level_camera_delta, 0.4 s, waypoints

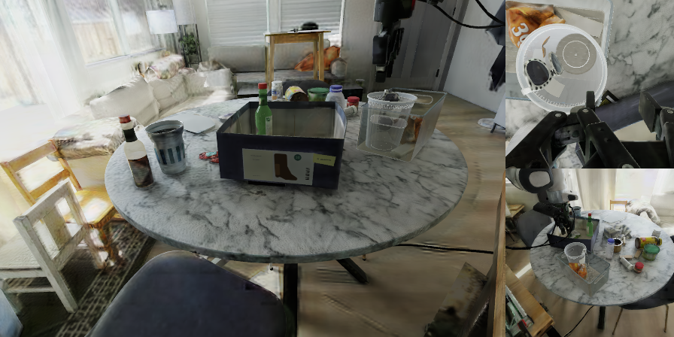R 301 128 645, 6 100 3, -62 6 -78, 48. Camera 339, -3 49 87, 100 6 0

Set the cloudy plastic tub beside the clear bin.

R513496504507508498499
